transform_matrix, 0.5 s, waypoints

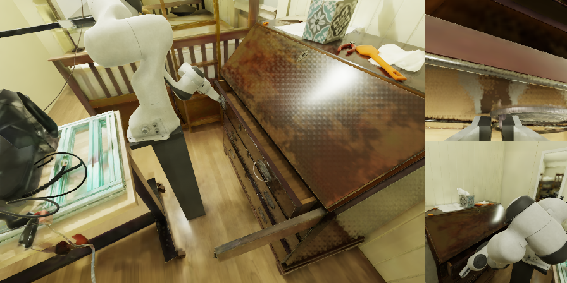R 335 262 187, 61 -29 -73, -4 -94 34, 9. Camera 64 -644 772, 15 70 -70, 95 -30 -9
matrix: 0.788 -0.036 0.615 0.335 0.185 -0.938 -0.292 0.262 0.587 0.344 -0.733 0.187; gripper: 0.009

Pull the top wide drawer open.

matrix: 0.790 -0.031 0.613 0.208 0.188 -0.939 -0.289 0.266 0.584 0.343 -0.736 0.187; gripper: 0.000
